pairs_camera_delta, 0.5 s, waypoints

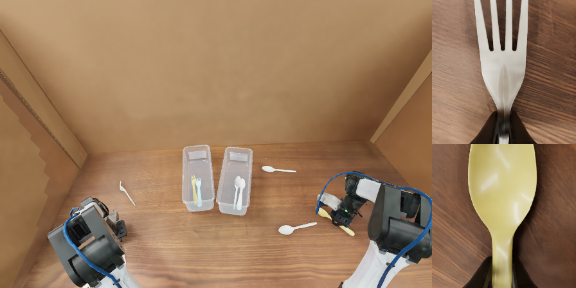R 484 312 837, 3 71 70, 72 -50 48, 14. L -375 383 810, 4 70 71, 88 -36 31, 7. Camera 843, -4 -70 -71

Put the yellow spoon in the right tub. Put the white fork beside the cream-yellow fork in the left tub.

R: position x=-72 y=-77 z=-38 rotation rx=+2.7 ry=+7.5 rz=+6.4 grip=-14 | L: position x=+62 y=-110 z=-28 rotation rx=+0.4 ry=+3.5 rz=+4.4 grip=-7
